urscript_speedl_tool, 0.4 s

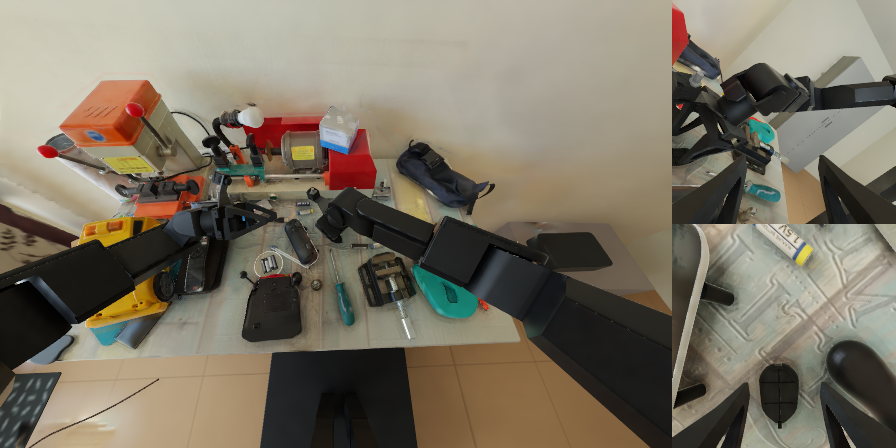R -7 560 303, -20 97 17, 66 0 75, 53. L -148 403 242, 99 -11 -1, -8 -74 -67, 56. Base. Camera 594, 1 87 49, 100 -1 0

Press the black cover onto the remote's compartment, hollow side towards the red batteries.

speedl(in_tool([0.001, 0.001, 0.021, -0.01, 0.01, 0.00]), a=5) # right
rq_move(117) # right
speedl(in_tool([0.002, 0.000, 0.000, 0.00, 0.00, 0.00]), a=5) # left
rq_move(112) # left
set_base([0.000, 0.000, 0.000])
